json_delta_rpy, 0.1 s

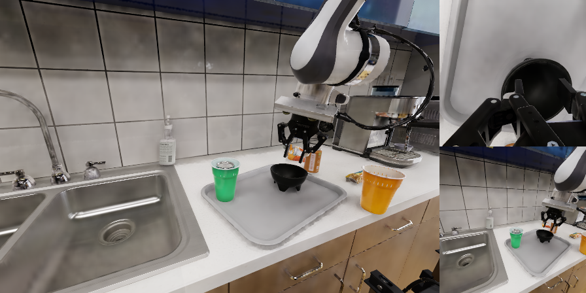R 513 9 136, 16 6 -99, 81 56 16, 42. Camera 83 388 332, 91 -30 -30, -31 -95 0

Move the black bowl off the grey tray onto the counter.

{"arm": {"position": {"x": -2.1, "y": -7.9, "z": -1.5}, "rotation": {"roll": 0.4, "pitch": 0.0, "yaw": -2.2}, "grip": 0.48}}
